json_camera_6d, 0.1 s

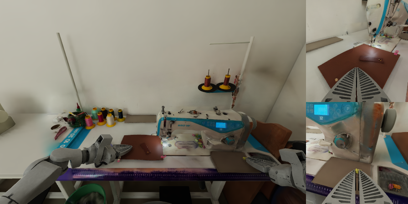R 474 286 605, -19 12 97, 98 -9 20, 7. L -135 268 721, 67 13 74, 67 35 -66, 0. Base. Camera 583, 0 -89 -45
{"right": {"position": [0.474, 0.286, 0.605], "rotation": [-0.114, -0.989, 0.096, 0.975, -0.093, 0.202], "gripper": 0.007}, "left": {"position": [-0.135, 0.268, 0.721], "rotation": [0.337, -0.930, -0.147, 0.665, 0.345, -0.662], "gripper": 0.000}, "base": [0.000, 0.000, 0.000]}

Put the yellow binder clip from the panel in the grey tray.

{"right": {"position": [0.485, 0.286, 0.605], "rotation": [-0.116, -0.989, 0.095, 0.975, -0.094, 0.202], "gripper": 0.000}, "left": {"position": [-0.137, 0.273, 0.722], "rotation": [0.340, -0.931, -0.134, 0.668, 0.340, -0.662], "gripper": 0.000}, "base": [0.000, 0.000, 0.000]}
